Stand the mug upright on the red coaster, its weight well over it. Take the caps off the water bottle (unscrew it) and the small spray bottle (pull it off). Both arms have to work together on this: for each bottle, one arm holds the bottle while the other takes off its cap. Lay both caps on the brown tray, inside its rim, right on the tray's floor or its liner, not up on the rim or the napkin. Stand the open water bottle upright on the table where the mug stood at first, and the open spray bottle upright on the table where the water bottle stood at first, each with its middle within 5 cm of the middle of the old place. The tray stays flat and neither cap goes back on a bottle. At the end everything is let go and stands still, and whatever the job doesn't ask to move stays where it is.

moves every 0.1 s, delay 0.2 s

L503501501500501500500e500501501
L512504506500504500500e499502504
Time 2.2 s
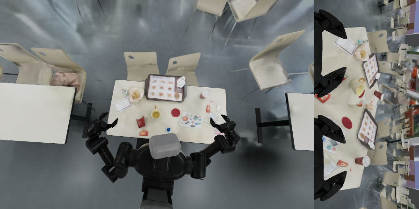C580 R622808284478560577596501527093e575799188 L403808283543556571587494452092e423788171

L526508511499508500500e497504510
L540512516499512500500e496507515
L552514518499516500500e495508518
L562516517498520501500e494509522
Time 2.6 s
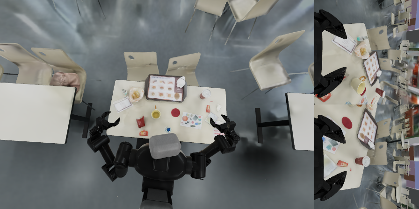C580 R622808284478560577596501527093e575799188 L410811285547558567584494446092e422789173

L570516514498522502500e494509525
L576516510498524503500e495509526
L578517503498526504500e495508527
L578517496499527505500e496507526
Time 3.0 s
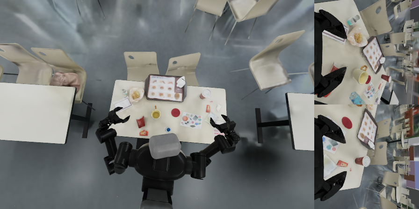C580 R622808284478560577596501527093e575799188 L434817292561561550566495425092e420792181

L575518489499527506500e496505525
L569518482499527508500e496504525
L562518477499526509500e496503523
L554517473500524508500e497502520
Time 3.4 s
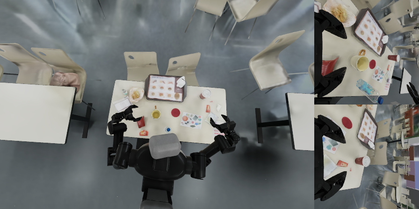C580 R622808284478560577596501527093e575799188 L463825290569568524535498406092e418795191

L544516472500522508500e497501517
L533515473500519508500e497501515
L525512477501516507500e497500512
L517510482500512505500e498500509
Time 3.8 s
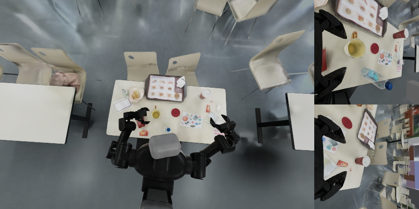C580 R622808284478560577596501527093e575799188 L483832280564577502504500400092e417796199

L510506489500507503500e499500506
L504503496500503501500e499500503
hold
hold
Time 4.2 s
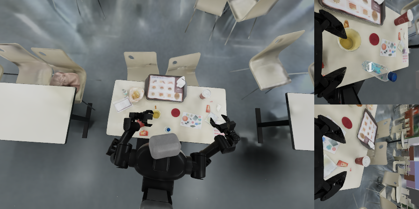C580 R622808284478560577596501527093e575799188 L489835274559581494490500401092e416796202

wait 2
R496502501499497498500e501499496
R483508502498490494500e505497485
R464516502497481490500e510493470
R442526497496472488500e514487458
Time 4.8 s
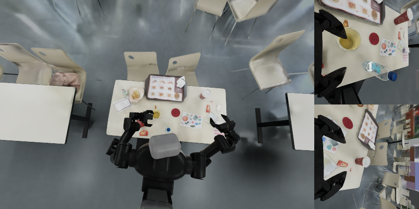C580 R621808284477561576595499530093e576798186 L489835274559581494489500401092e416796202

R419534489497465490500e517481450
R398539475498462496500e519474447
R384538458498462503500e519469448
R379529441499465510500e519465452
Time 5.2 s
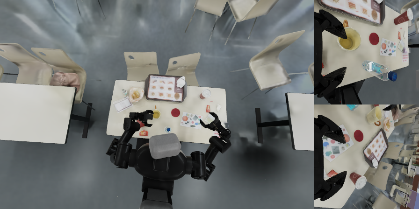C580 R594818282457567561573486567093e582792170 L489835274559581494489500401092e416796202

R385515431499471516500e517463458
R402503430497478518500e515466467
R427495442497485516500e512473477
R457494463497492511500e507483487
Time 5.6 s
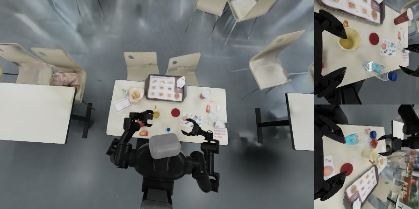C580 R548826260425556535538493592093e590779153 L489835274559581494489500401092e416796202

R483498484498497505500e503493495
R496499496
hold
hold
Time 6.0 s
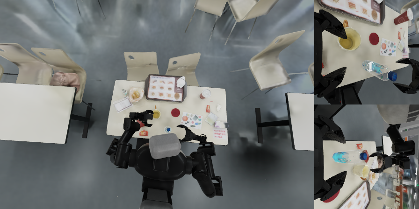C580 R532824247415547525528500596093e593773148 L489835274559581494489500401092e416796202

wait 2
R495504501 L500501501500500500460
R490507503 L501503503500500500460
R487508504 L502504504500500500460
R488507504 L503504504500500500470e488495511
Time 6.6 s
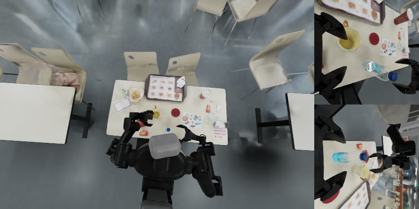C580 R532824247415547525528500596093e592773148 L489836274559581494489500401088e416796202

R488507503 L503504503500500500485e485494512
R489507503 L499504503500500501492
R490506503 L501503502
R495504502 L501502501
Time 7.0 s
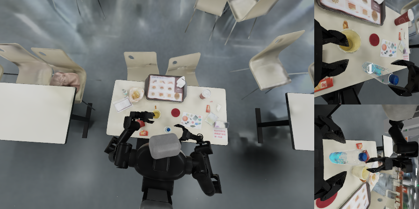C580 R526828248415547525528500596093e591776149 L490837276559581494489500401043e413794206

R495503502 L502503500e493496506
R494504503 L504504499e492496506
R493504503 L502505499
R494505502 L503504499
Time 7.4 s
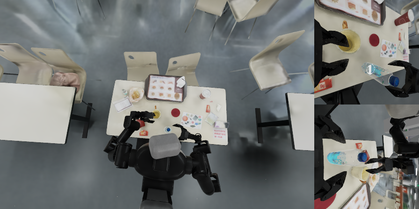C580 R524829249415547525528500596093e590777150 L491838276559581494490500401041e412794207

R494504502 L502504499
R494503502 L503503499
R495503502 L503503499
R496503502 L503503499e497498504
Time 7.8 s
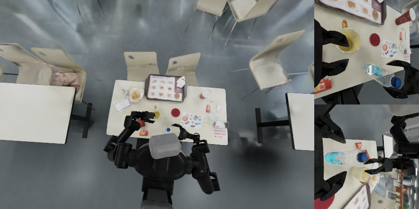C580 R521831250415547525528500596093e590778151 L492840276558581494489500401041e411793208

R496503502 L502503500e496498504
R497503502 L501502500
R497503502 L502502499
R497502502 L502502499
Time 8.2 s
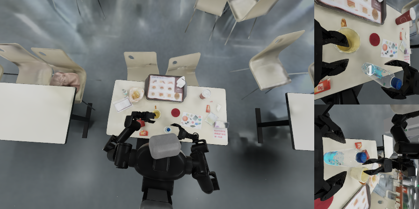C580 R520832250415547525528500596093e589779152 L492841276559581494489500401041e410793209

R496502501 L501503500
R497502501 L502503500
R497502501 L502502499
R497503502 L502501500
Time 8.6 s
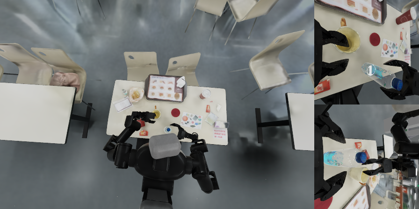C580 R518833250415547525528500596093e589780152 L493842276558581494489500401041e411793209

R497503502 L502502500
R497502502 L503502500
R497502502 L503502499
R498502501
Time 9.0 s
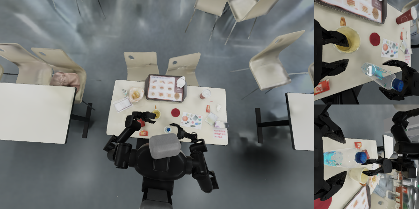C580 R517834251415547525528500596093e588780153 L493843276558581494489500401041e411793209

hold
hold
hold
hold
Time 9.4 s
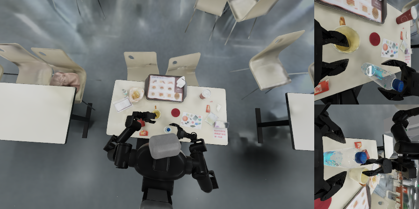C580 R517834251415547525528500596093e588781153 L494843276559581494489500401041e411794209

R500500501500500500460 L500500500500500500460
R500500501500500500460 L500500500500500500460
R500500500500500500460 L500500500500500500470
R500500500500500500460 L500500500500500500490
R500500499500500500460 L499501499500500500493
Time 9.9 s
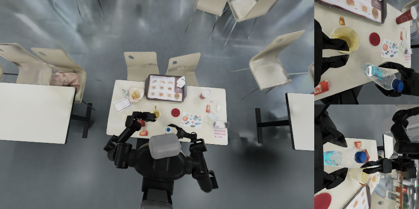C580 R517834251415547525528500596066e588781153 L494843276559581494489500401009e411794209

R500500499500500500460 L499501499500500500493
R500500500500500500460 L500500499499500500493
R500494500 L500494499
R500488500 L500489499
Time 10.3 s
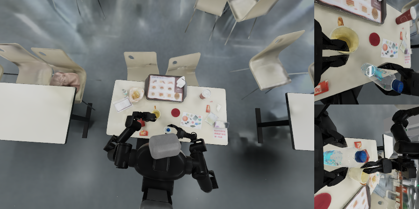C580 R517834251415546525528500596062e588781153 L494843276559581494489501401008e411794209

R499483500 L501484501
R499484501 L501484503
R499490501 L501489504
R500495501 L501494503
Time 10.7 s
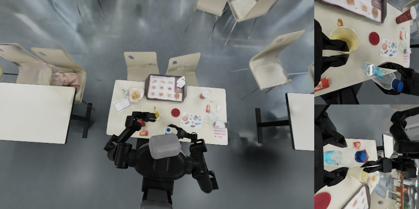C580 R517831251415547525528501596062e588780152 L494840275558581492490498401007e411794209

R500497500 L500496503
R499497500 L501496503
R499497500 L501496503
R499497500 L501496503
R499497500 L500497502
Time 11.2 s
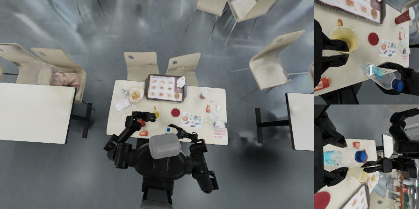C580 R517830251415547525528501596062e588780152 L494838275558581493490498401007e411793210

L500498502
hold
hold
hold
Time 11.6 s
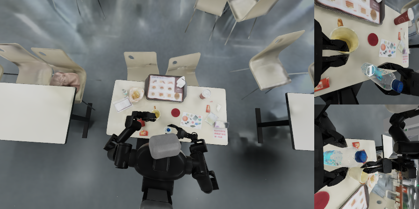C580 R517829251415547525528500596062e588780152 L494837276559581493489499401007e411793210

hold
L505500501500501500494e502501503
L518501503500503498494e508503512
L536502506498505496494e516505524
L551502508498508495494e524506536
L561500509499510495494e529503546
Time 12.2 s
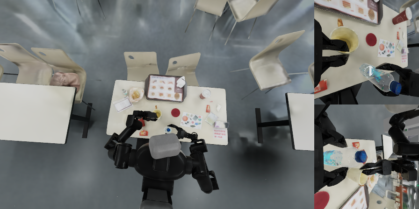C580 R517829251415547525528500596062e588780152 L497837277559580493488500401007e412794212

L565499507499512497494e533498552
L562499507500513499494e536492555
L556499508501513502494e535487553
L545501508503512504494e533482549
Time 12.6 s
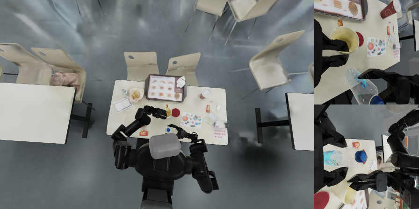C580 R517829251415547525528500596062e588780152 L522838280562576481472499404007e424794232

L535501509504510505494e527481541
L522503508503507505494e521483530
L513502506502504503494e513489518
L505502503e505495507
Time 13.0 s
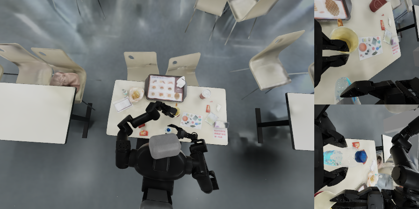C580 R517829251415547525528500596062e588780152 L538838283556579474459500409007e435789249

hold
hold
hold
hold
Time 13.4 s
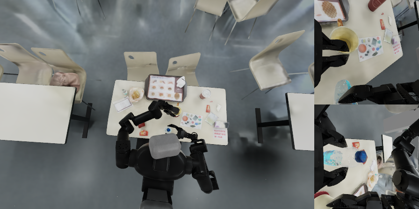C580 R517829251415547525528500596062e588780152 L541838285553581474456500410007e438786254

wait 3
L500501500
L500503500
L500504499
L500505499
L500505498
L499505498
L499505498e497497503
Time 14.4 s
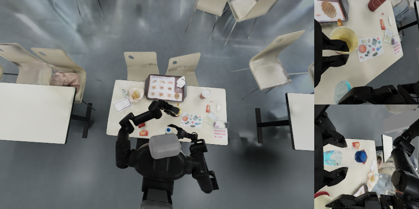C580 R517829251415547525528500596062e588780152 L541839285553581474456500410007e438786254

L499506498e497497504
L497504501
L498503502
L498503502
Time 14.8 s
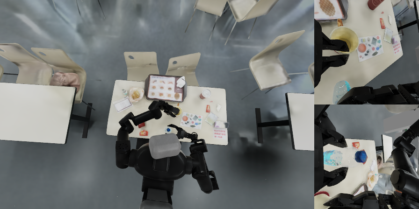C580 R517829251415547525528500596062e588780152 L542840284553580473455500410007e438785254

L498502502
L498502502
L498502502
L498502502
L498502502
L498502502
L498502502
L498502502
L498502502
L498502502
L498502502500500501540
L498501502500500501540
L499499499500500500540
L501498497500501499525
L500493498499501500513
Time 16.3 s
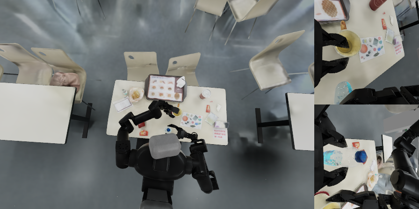C580 R517829251415547525528500596062e588780152 L541841286553581475456500410038e437785255

L498488499499500500506
L498483502
L496484502
L496484502e493492508
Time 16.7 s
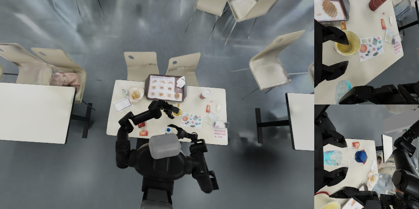C580 R517829251415547525528500596062e588780152 L540838285552581474456500410056e437784255

L497484502e493492509
L497487503
L499493500
L500497499
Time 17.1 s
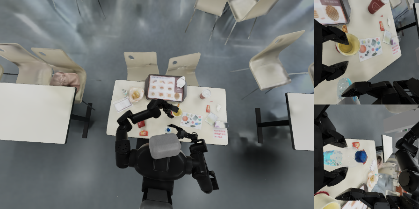C580 R517829251415547525528500596062e588780152 L539833286553581474456500410056e435782258

L500498499
L500498499
L500498499
L501498499
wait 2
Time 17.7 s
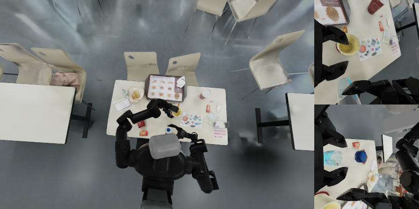C580 R517829251415547525528500596061e588780152 L538832286553581474456500410056e434782258

hold
L496498500501503500500e496496503
L483495502502508501500e486486511
L464491507503515503500e472472520
L446485513504519505500e462458525
L432477517504519505500e454448523
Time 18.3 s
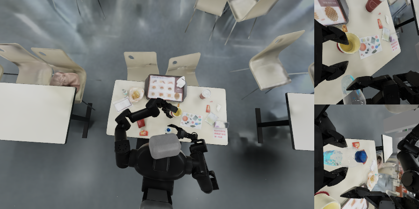C580 R517829251415547525528500596061e588780152 L534830286550581470448500415056e430777261

L424470518503517505500e451443515
L425464516502514503500e452443507
L434462513501510501500e458450499
L448467509500506500500e467461494
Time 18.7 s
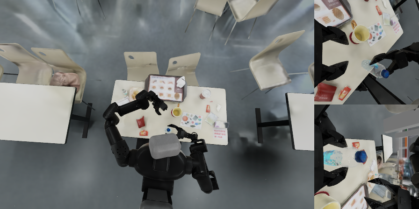C580 R517829251415547525528500596061e588780152 L508818289537584460426500432056e413758268

L468479505500503499500e480477494
L486492503e492491497
L496500501
hold
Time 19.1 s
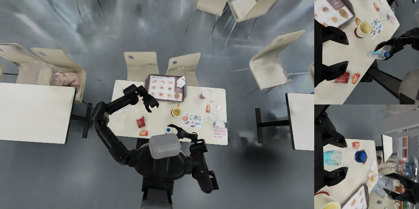C580 R517829251415547525528500596061e588780152 L491807292534584457421500439056e401744267

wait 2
R497501507500501500490e499504504
R488503524500505501490e494514515
R476504546500509503490e488526530
R464502560500509504490e484533545
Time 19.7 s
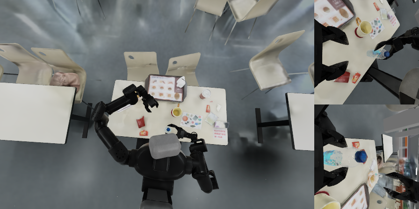C580 R516829254416547526530500595061e587782155 L490807292534584457421500439056e400744266

R456499565500508502490e483534556
R451496563501506500490e482529561
R452493554502504499490e483522559
R461493541502502498490e487514549
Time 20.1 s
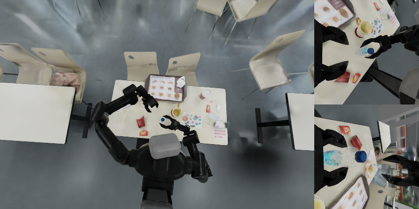C580 R502832277419545537543503590061e582793171 L490807292534584457421500439056e400744266

R475494524501500498490e492507533
R489496510e496503515
R497499503
hold
